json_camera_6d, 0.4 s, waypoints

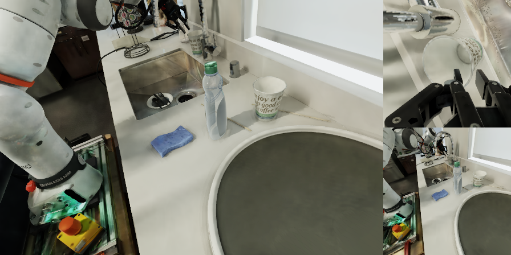R -29 -501 955, 63 62 47, -76 39 52, 25. Camera 415, -18 -72 -67
{"arm": {"position": [-0.029, -0.501, 0.955], "rotation": [-0.134, 0.685, -0.716, -0.763, 0.390, 0.516], "gripper": 0.025}}

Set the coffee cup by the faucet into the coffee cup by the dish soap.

{"arm": {"position": [-0.027, -0.475, 0.973], "rotation": [-0.168, 0.692, -0.702, -0.753, 0.369, 0.544], "gripper": 0.025}}
